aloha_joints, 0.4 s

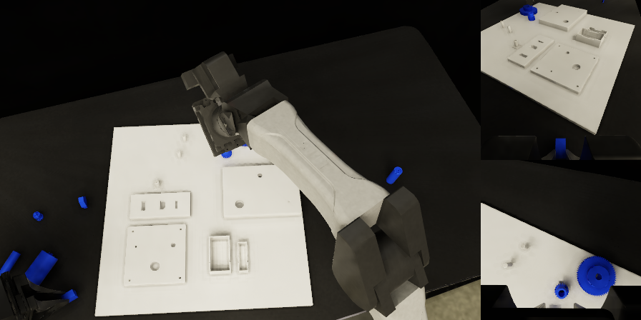R joints 18 135 123 -49 3 7, 516 -88 69, 49 10 -87, 18 -98 -2, 34. L joints 25 114 71 -62 58 107, 330 269 27, 23 -83 -51, -96 -27 2, 10. Camera 146 -5 777, 42 -12 -90, -29 -96 0
[0.437, 1.994, 1.237, -1.083, 1.010, 1.866, 0.13, 0.311, 2.357, 2.151, -0.849, 0.048, 0.119, 0.47]

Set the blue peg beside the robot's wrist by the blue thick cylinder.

[0.441, 1.995, 1.237, -1.080, 1.013, 1.875, 0.00, 0.311, 2.362, 2.148, -0.862, 0.058, 0.122, 0.46]
